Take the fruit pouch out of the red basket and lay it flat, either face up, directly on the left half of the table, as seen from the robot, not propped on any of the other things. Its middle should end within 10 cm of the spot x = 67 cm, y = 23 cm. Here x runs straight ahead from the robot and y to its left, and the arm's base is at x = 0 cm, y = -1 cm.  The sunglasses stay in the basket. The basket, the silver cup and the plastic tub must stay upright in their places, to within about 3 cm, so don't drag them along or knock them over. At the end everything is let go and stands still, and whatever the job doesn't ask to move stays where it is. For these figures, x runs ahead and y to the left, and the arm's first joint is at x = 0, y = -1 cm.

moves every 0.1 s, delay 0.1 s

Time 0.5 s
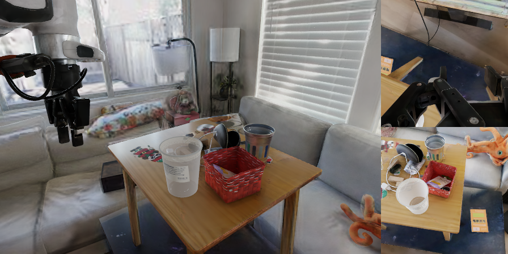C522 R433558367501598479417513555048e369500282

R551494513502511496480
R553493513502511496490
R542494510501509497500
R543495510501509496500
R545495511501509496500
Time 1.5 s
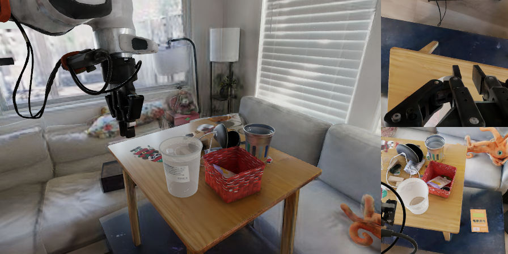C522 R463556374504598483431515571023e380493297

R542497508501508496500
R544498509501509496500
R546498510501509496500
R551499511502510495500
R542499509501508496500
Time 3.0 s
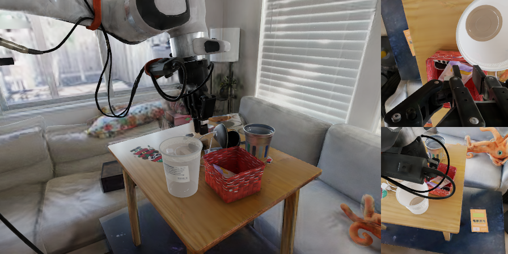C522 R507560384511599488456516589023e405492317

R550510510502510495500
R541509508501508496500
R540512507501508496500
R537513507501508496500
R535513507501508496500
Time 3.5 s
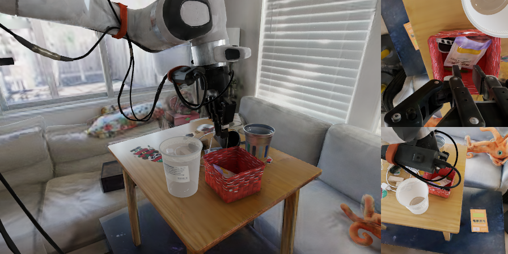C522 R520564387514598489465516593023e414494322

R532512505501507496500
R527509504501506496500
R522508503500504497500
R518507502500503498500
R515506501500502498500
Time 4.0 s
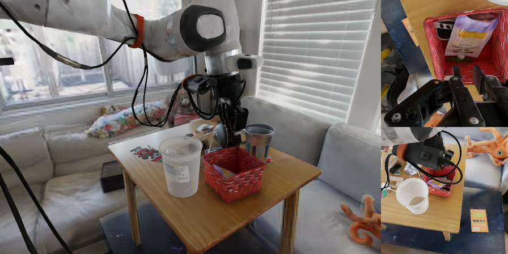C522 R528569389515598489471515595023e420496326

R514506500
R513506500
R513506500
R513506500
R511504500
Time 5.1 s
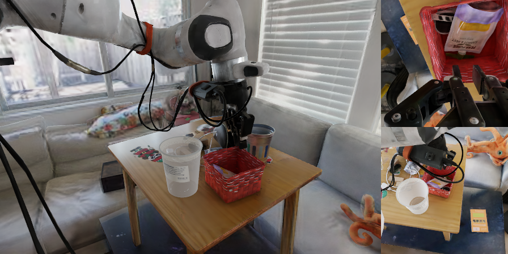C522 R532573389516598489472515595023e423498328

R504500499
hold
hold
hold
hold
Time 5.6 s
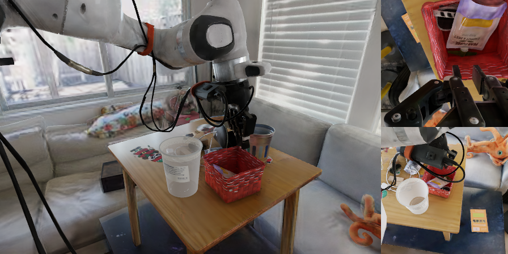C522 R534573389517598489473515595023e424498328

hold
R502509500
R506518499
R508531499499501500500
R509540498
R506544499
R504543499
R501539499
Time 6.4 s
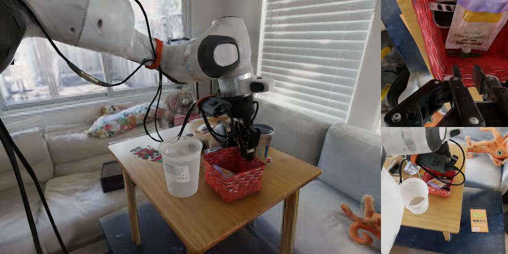C522 R538584390517598488474516595023e428500330

R499534498
R498529498
R497525498
R497521498
R497519497
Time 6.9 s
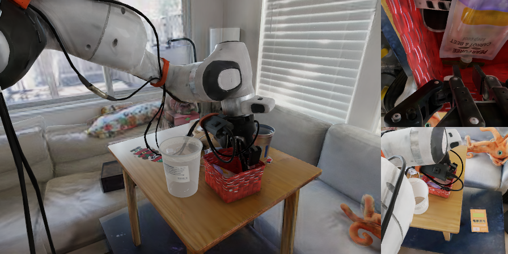C522 R539596390517598488474516595023e431503332

R497515497
R497512497
R497509497
R497508497
R496506497
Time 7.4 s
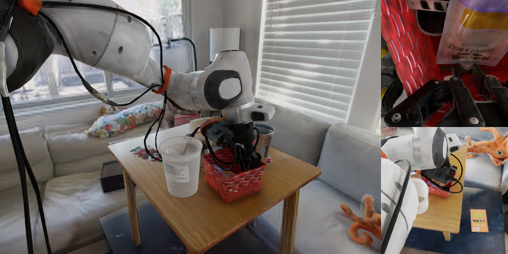C522 R539601390517598488474516595023e433504333

R496505497
R496504497
R496503497
R496503497
R496503497
R496503497500500500477
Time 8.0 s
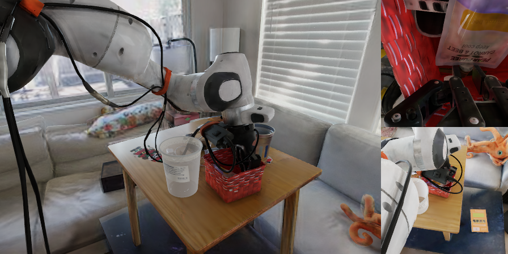C522 R540602390517598488474516595023e433504333

R496502497500500500477
R496502498500500501480
R496502498500500501487
R496502498500500501487
R496501498500500501487
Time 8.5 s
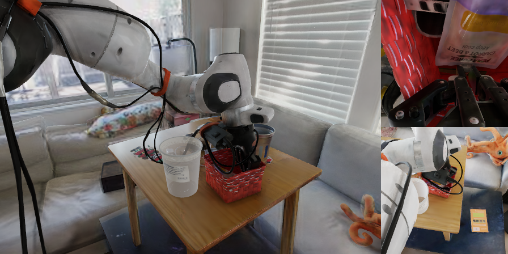C522 R540602390518598488474516595013e432503333

R496496498
R496490498
R496480499
R496470499
R497459500
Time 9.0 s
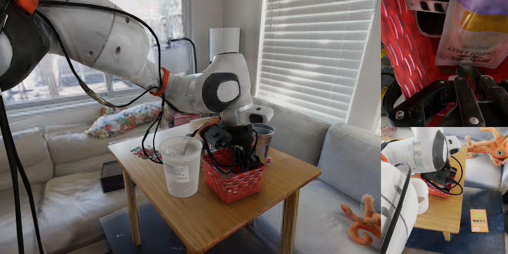C522 R539601389518598488474517595013e431503332

R499451502
R500458504
R501469506
R502480508
R502487509
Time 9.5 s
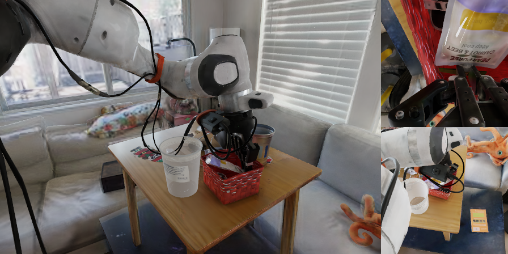C522 R537592387518598487476517596013e428500330

R503488509
R503489509
R504492507
R504497505
R503501503
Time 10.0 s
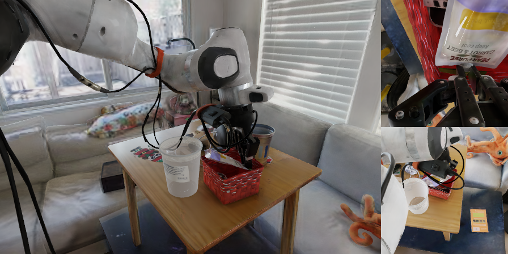C522 R537588389517598488474516595013e428500330

R502503501
R501503500
hold
hold
hold
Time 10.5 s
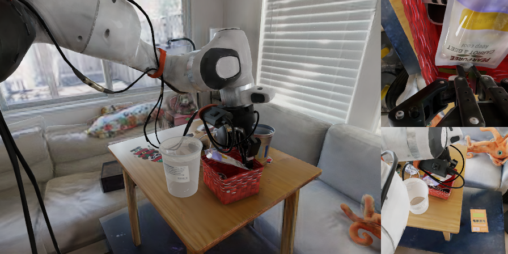C522 R538589390517598488474516595013e429501331

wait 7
R499486499
R499472500
R495453505
R491439510
R482437525
R475441537501500500490
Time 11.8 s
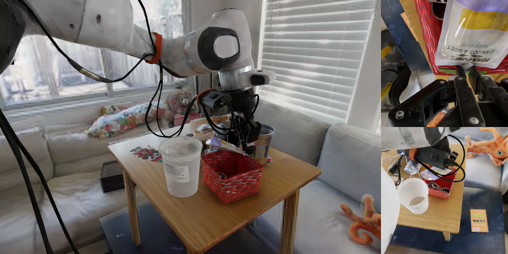C522 R537576391517598488475516595013e427500330

R472459543502500498490
R473475545502502497490
R474487542502503497490
R483495528501503498490
R484498526501503496490
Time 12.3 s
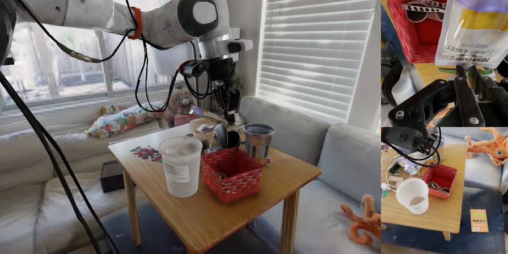C522 R526561407520598492473513595013e423499332

R484500528502503495490
R480500533503503493490
R485500527502503493490
R484504527503503492490
R483507528504503491490
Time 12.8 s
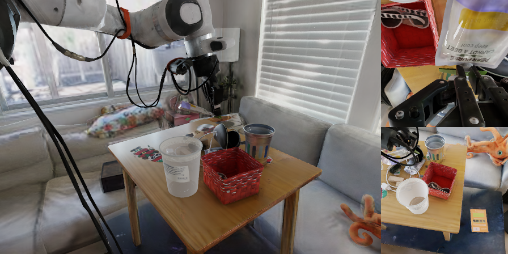C522 R518560419522597495474510596013e421499334

R480509532504503490490
R484508523503502491490
R482510524503502491490
R482512526504503490490
R480514530505503489490
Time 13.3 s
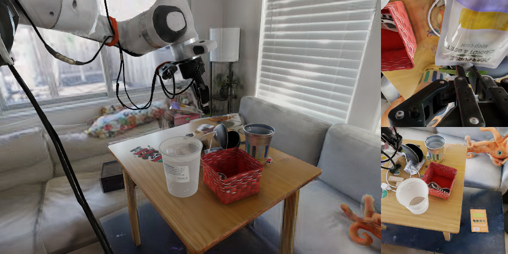C522 R511562431529596500476507597013e418498335

R484512523504502491490
R482514524504502492490
R482515526505502492490
R481517530505502491490
R485515524504502492490
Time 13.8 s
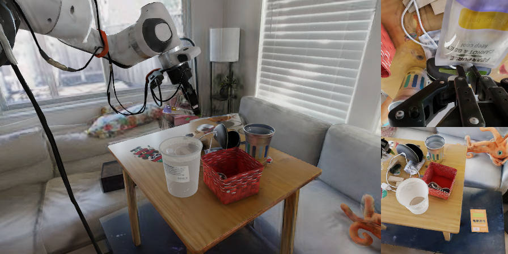C522 R504567442537593505478504598013e416498336

R484519526504502493490
R485522529504502493490
R483526533504501492490
R487523527504501494490
R487526528503501495490
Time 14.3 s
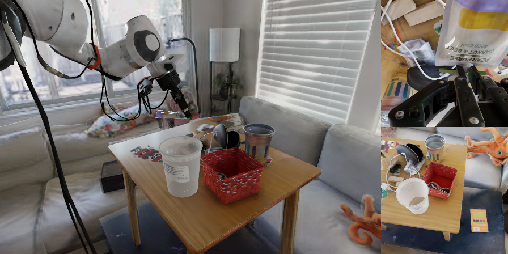C522 R496573452543590508480501598013e415499339

R488528529503501495490
R486531532503501495490
R489526527503500496490
R489530526502500497490
R492532525502500497490
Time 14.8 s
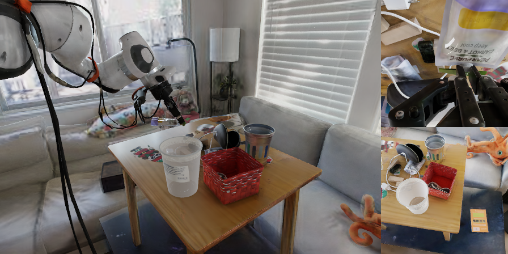C522 R490581460546588509480500598013e416501344

R492534526502501497490
R495528523502501498490
R497527520
R500523517502500498490
R502521515502500497490
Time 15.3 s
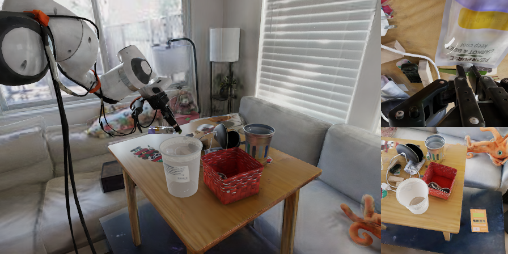C522 R485593465546588509480500598013e417505350

R502519513502500497490
R501517512502500497490
R502512511502500498490
R502510510
R503510509502500498490
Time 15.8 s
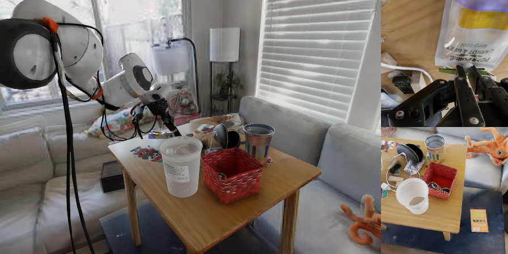C522 R485598467546588509480500598013e418507352

R503511509502500498490
R503513508502500497490
R503512508502500497490
R503510507502500497490
R503507506
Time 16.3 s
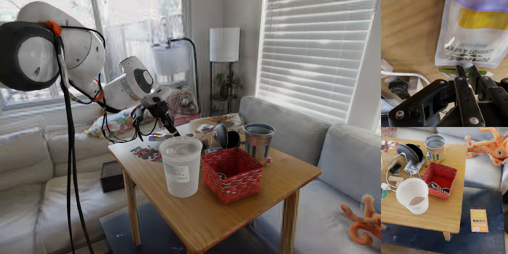C522 R485601468546588509480500598013e419508353

R503505506
R503504506
R503503506
R502504504
R501503503
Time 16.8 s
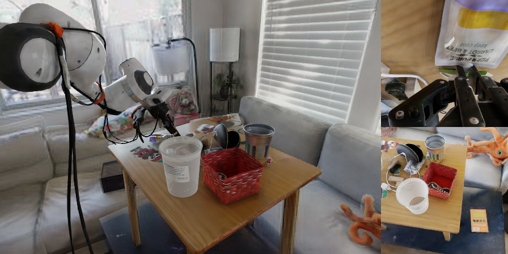C522 R485602469547588510480500598013e419508354

R501502502
hold
hold
hold
R500499500500500500522
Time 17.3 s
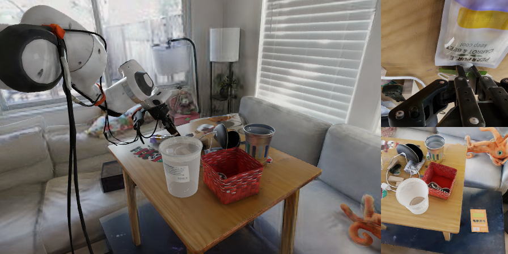C522 R485603469548587511480499598013e419508354

R500499500500500500522
R500499500500500500522
R500499500500500500512
R497491499
R495483498
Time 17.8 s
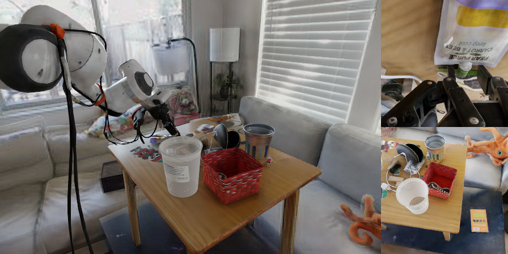C522 R486602470548587511480499598035e419508354

R490464496499500501540
R485447493499500501540
R480435490498500502540
R475431488497500502540
R479452488497499503531
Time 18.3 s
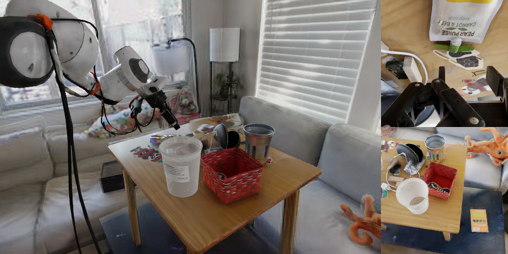C522 R484587471550586512481497598062e417506351

R484475489497499503521
R490495491497499504512
R493505492496499504500
R493507492496499504500
R493506493497499504500
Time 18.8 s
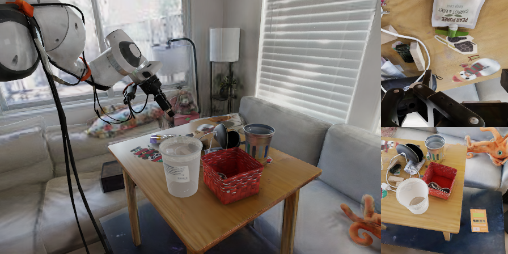C522 R481577470551585512481497598088e413503348

R494504495498499503500
R496502496
R498501497
R500500497
R500499498
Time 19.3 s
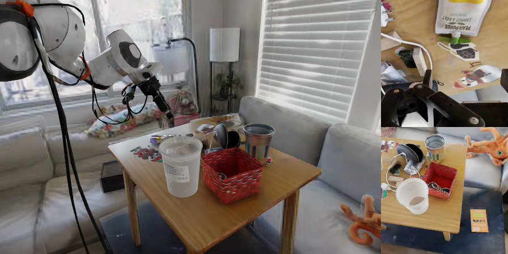C522 R479578469548587510480499598088e414503348

R500499498
R500499499
hold
R500498499
R500498499
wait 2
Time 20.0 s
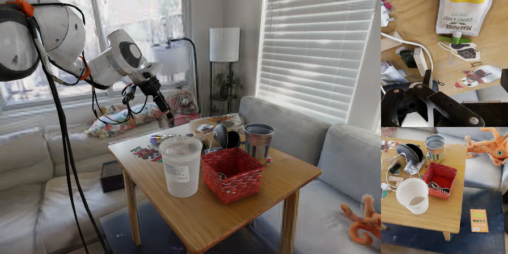C522 R479578468548587510480499598088e414502347

hold
hold
hold
hold
hold
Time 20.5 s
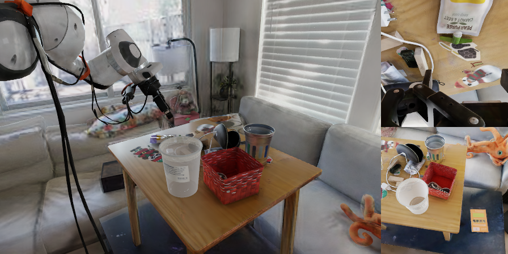C522 R479578468548587510480499598088e413502347

hold
hold
hold
hold
hold
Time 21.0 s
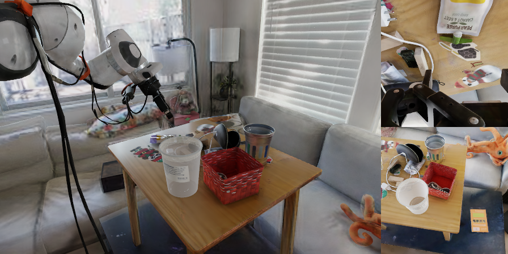C522 R479578468548587510480499598088e413502347

hold
hold
hold
hold
hold
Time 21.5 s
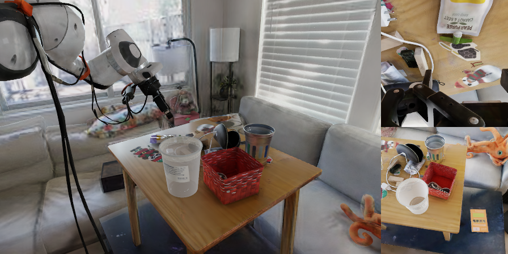C522 R479578468548587510480499598088e413502347

done
